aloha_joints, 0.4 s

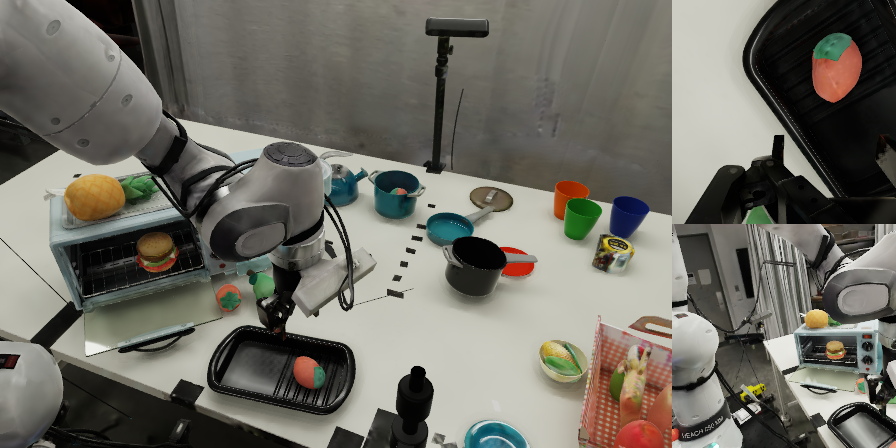R joints 21 3 -56 -145 12 149 -100, 379 -268 106, 5 3 -100, -82 58 -2, 69. Camera -211 -453 783, 78 16 -60, 20 -98 0
[0.363, 0.052, -0.982, -2.530, 0.209, 2.592, -1.737, 0.79]

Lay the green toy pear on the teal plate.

[0.415, 0.146, -0.899, -2.421, 0.308, 2.524, -1.618, 0.87]
